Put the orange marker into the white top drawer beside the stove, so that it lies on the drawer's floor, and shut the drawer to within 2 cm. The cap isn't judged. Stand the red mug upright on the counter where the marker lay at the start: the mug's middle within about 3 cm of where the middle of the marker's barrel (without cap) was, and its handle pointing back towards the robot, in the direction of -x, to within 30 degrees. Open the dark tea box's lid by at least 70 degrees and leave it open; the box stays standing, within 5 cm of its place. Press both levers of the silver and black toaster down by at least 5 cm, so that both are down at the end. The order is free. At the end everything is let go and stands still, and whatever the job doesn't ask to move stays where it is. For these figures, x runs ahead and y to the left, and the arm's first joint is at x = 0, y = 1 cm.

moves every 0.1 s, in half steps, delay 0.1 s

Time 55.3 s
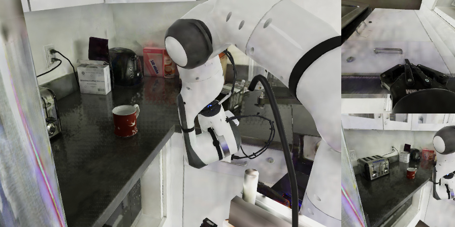C526 R548660497521579558406500534000e521525405

R477372395495492503500
R490394404492494502500
R503380410486488504500
R510368415483482503500
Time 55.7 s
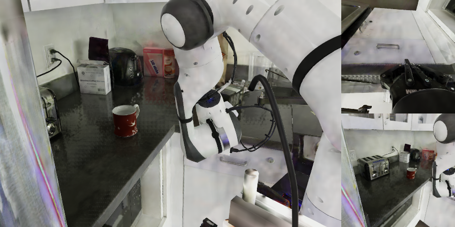C526 R544647491519578559405499532000e521513399

R517350418481476504500
R516340416478474506500
R509382420481480507500
R509380429479478508500
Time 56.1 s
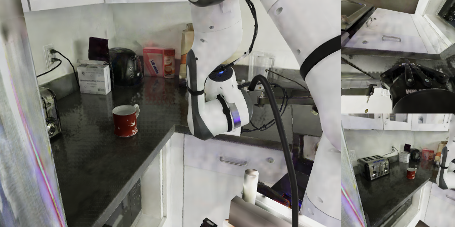C526 R546628487513581558403499524000e531494394

R511376440477472509500
R522370471476468507500
R528372493477466511500
R524398493483472510500
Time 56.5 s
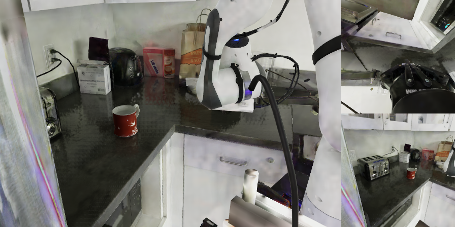C526 R549612486506586551401498514000e547477386

R518424503486474508500e622450456
R506448503491478505500
R503460521490478503500
R508464537490478503500
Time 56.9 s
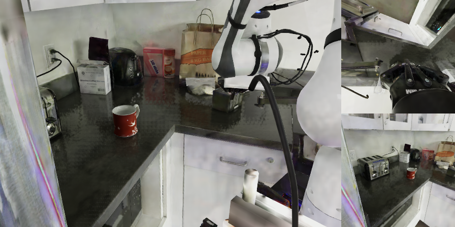C526 R555600490497589546400494505000e565469381

R504472530492482502500
R506474541492482502500
R505480548490482503500
R506484561490480506500
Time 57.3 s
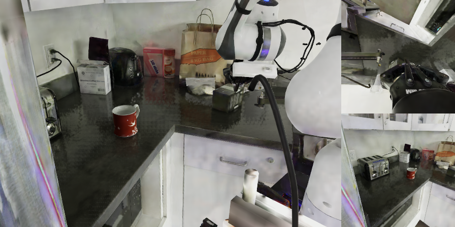C526 R560595497494590543400494498000e572469382

R499494549491484505500
R500498556491484505500
R499500561490482506500
R500494572491480508500
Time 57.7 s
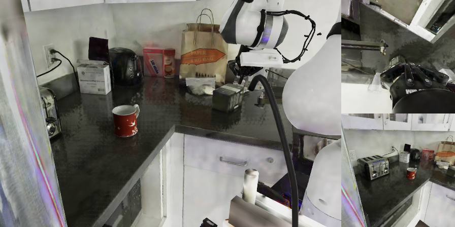C526 R565591506491591539401493492000e574471385

R494496557492484507500
R494496561493482509500
R493498567492482510500
R495494577490480511500
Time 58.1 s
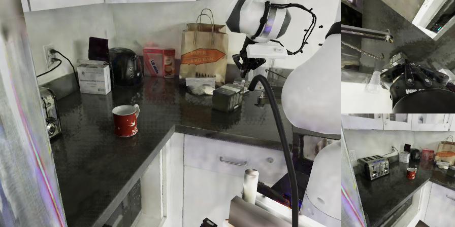C526 R570588516488593535401492487000e577474391

R490498562493484509500
R493510567492482510500
R494522569490478511500
R500528579490474511500
